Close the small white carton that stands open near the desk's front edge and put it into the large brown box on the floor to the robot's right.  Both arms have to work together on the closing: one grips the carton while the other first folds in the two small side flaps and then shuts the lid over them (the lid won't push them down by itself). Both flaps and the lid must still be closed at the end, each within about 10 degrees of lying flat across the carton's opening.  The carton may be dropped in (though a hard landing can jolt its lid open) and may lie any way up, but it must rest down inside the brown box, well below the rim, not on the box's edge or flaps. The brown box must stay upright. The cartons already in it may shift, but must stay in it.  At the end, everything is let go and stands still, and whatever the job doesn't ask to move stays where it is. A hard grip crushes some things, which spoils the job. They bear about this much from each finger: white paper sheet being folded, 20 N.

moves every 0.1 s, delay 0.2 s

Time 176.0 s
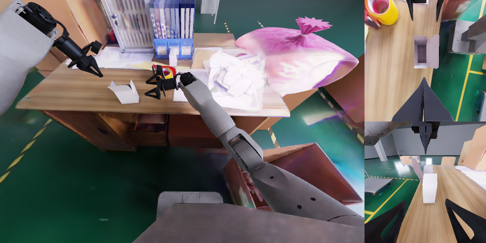C558 R452604369401512491491500600084e560621282 L408585364534594502509499400000e369564261 E500558

hold
hold
hold
R493505501500500500495 L499501501500500500507
R486511501501500500495
R471521501501500499494 L499503501
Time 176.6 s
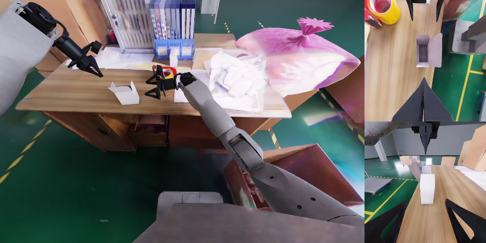C557 R452606373401512491491500600083e559621285 L408585368534594502509499400000e369564266 E500558

R456525498500499499494 L499504502e497489498
R453518495500498500494 L498505503e496487498
R458506494500499501494e478487508 L495503504
R472499497501500500494e491488509 L494496505
R484497500501499500494 L495499503501499501500
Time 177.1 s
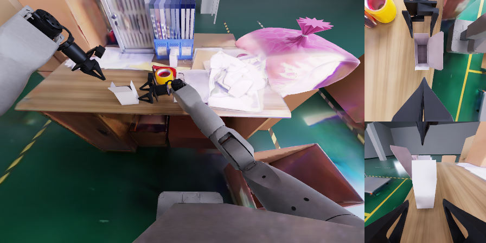C557 R438616373401512491491501600072e550619286 L409589368534594500508497400000e369562265 E500558

R497497505501501500494 L498503502
R499500503500501500494 L499503502e497490498
R499499500500500500494 L499502501e497490498
R500500500500500500494e505497504 L498497501
R500500501500500500494e506497504 L497491503
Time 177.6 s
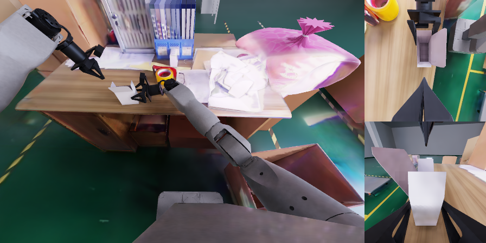C557 R431615372401513491490499600061e547616288 L408590369533594500509497400000e369561265 E500558

R502502502500500499494 L498496502
R502499502500500500494 L500503500
R500500500500500500494 L500504499
R499501499500500500494
R500500500500500500495
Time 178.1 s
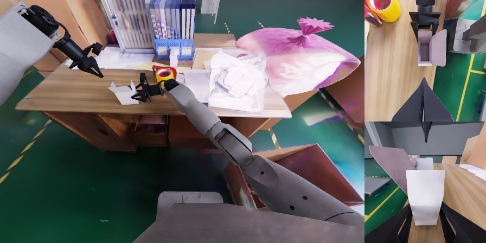C557 R431615372401512491491500600050e548616289 L407588370533594502509499400000e368559265 E500558

R500500500500500500495
R500500500500500500495
R500500500500500500507
hold
hold
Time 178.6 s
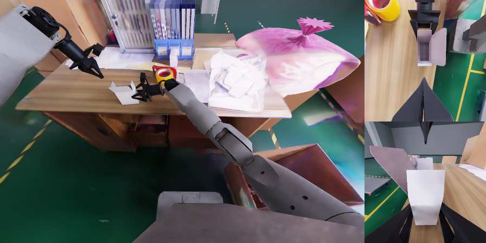C557 R431615373401512491491500600048e548615289 L407588370533594502509499400000e368559265 E500558

L500511502
L499522504500499500500
L500529502
L501532499
L511520500
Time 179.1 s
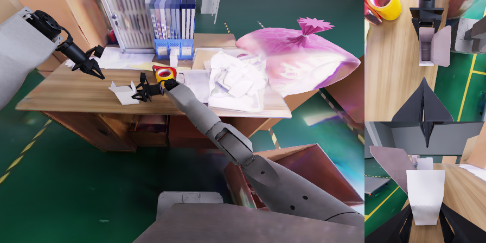C557 R431615373401512491491500600048e548615289 L407592371533594503510500401000e368560265 E500558

L521510501e502498504
L528507503e503496506
L530503504
L524505505
L521512503
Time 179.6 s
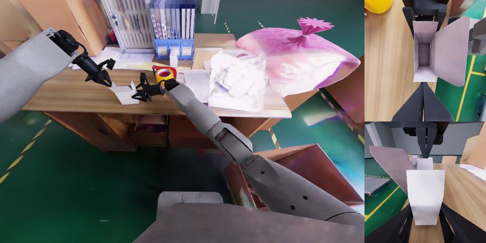C557 R431615373401512491491500600048e548615289 L412603370533594501511498401000e369561265 E500558

L514511502
L509509500
L505505499
L503501500
L508489501
